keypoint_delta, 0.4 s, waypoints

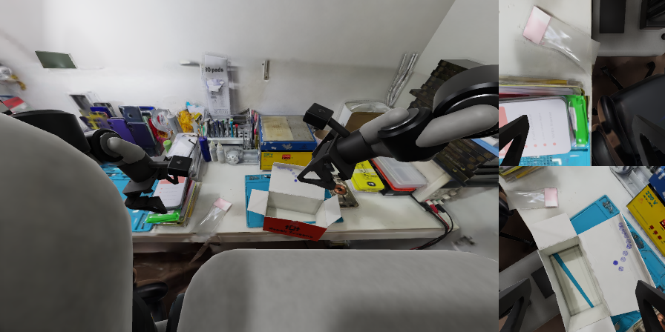R 143 283 276, -48 80 35, 57 -2 82, 89. L -209 366 249, 24 97 -1, 0 -1 -100, 89. Base. Camera 549, 0 72 70, 100 0 0

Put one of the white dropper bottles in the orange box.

R449541557494484526475486495 L500500500500500505500500496 B500500500
